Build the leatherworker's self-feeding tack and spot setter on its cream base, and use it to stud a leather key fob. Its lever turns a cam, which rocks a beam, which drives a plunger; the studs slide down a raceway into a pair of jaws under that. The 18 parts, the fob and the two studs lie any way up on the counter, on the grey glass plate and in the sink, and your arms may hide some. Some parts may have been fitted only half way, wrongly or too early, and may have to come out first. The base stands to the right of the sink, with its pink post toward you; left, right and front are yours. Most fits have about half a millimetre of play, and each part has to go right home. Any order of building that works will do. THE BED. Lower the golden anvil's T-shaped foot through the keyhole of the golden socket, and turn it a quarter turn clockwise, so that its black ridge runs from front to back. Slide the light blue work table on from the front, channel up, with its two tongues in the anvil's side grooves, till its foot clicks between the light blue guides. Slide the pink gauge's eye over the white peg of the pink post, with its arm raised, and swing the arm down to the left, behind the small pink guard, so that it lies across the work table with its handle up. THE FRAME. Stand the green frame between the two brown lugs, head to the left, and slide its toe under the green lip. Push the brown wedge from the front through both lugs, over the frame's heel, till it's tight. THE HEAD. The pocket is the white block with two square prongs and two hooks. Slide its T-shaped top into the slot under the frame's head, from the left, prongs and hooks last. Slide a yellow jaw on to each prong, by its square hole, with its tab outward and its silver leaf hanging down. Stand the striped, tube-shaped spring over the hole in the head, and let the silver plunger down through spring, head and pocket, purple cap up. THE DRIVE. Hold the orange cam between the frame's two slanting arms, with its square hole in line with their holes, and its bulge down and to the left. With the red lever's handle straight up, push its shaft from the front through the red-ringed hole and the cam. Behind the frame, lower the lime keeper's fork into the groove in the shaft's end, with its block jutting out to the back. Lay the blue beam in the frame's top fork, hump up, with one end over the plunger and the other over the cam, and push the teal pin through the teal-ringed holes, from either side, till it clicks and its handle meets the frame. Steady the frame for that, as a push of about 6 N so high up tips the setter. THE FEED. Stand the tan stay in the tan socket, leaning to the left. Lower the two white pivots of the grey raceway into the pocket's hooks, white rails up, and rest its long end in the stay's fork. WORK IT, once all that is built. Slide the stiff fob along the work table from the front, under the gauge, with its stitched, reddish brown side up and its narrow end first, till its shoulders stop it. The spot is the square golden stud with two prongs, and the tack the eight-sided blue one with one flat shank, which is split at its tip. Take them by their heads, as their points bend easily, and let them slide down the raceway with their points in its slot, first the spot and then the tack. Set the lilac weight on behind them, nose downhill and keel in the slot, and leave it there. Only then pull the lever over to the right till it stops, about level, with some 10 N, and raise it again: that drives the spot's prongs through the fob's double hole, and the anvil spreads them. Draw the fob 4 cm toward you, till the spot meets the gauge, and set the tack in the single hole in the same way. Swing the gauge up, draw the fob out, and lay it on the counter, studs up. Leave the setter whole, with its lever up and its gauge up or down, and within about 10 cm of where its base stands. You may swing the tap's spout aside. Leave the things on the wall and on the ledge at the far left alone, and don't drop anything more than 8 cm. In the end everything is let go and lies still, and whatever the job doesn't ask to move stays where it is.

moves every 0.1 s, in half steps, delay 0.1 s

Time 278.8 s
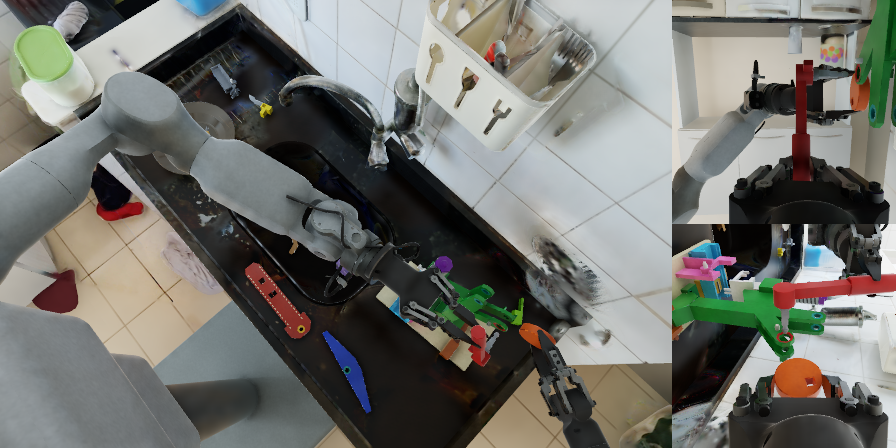C570 R581671265478518596483403515054e539595165 L556653260575487435566500575019e423635344

R492512500507504510490
R493510504508506512490
R491512503508506512490
R493510498504502507490
